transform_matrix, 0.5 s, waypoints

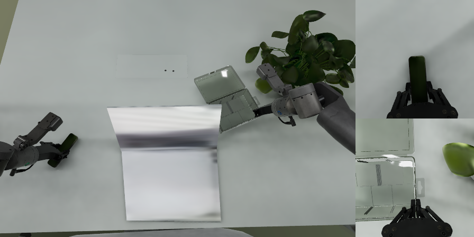R 481 -299 74, 29 12 -95, 40 -92 0, 2. L 343 386 36, 33 -19 -92, -50 -86 0, 34. Camera 147 3 858, 36 -2 -93, 0 -100 2
right matrix: 0.868 0.400 0.294 0.481 0.380 -0.917 0.123 -0.299 0.318 0.004 -0.948 0.074; gripper: 0.002
left matrix: 0.797 -0.504 0.334 0.343 -0.466 -0.864 -0.193 0.386 0.385 -0.002 -0.923 0.036; gripper: 0.034

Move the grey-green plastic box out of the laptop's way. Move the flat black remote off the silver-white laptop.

right matrix: 0.863 0.417 0.286 0.422 0.396 -0.909 0.132 -0.350 0.315 -0.001 -0.949 0.073; gripper: 0.000
left matrix: 0.799 -0.500 0.333 0.347 -0.461 -0.866 -0.194 0.393 0.386 0.002 -0.923 0.017; gripper: 0.055
